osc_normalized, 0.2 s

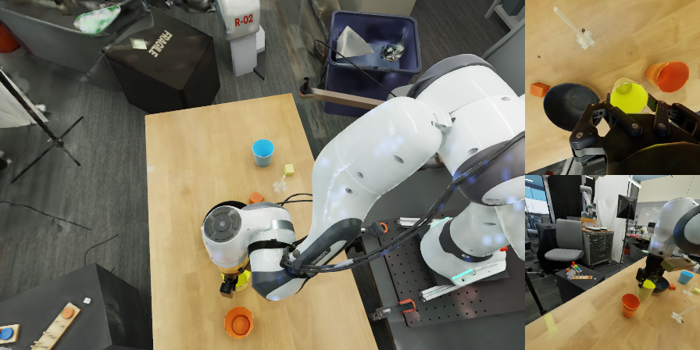R 591 1 109, -1 2 -100, 35 94 2, 77. Camera 546 222 1006, -6 -50 -86, -99 11 0

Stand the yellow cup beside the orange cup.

[0.004, 0.012, -0.044, -0.006, 0.002, 0.006, 0.15]
